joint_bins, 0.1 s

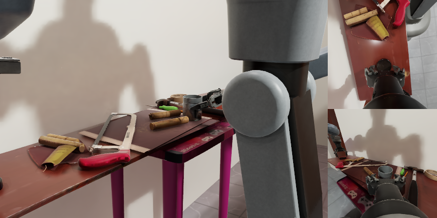R joints -105 69 29 114 7 7 -19, 318 -138 49, 80 49 -34, 52 -85 1, 87. L joints 39 -18 6 -82 17 -4 72, 379 522 7, 0 0 -100, -99 14 0, 86. Camera -256 751 296, 60 -76 -24, -79 -62 0

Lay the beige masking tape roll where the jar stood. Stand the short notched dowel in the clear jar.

120 125 134 142 132 122 128 213 126 134 125 121 124 129 134 213
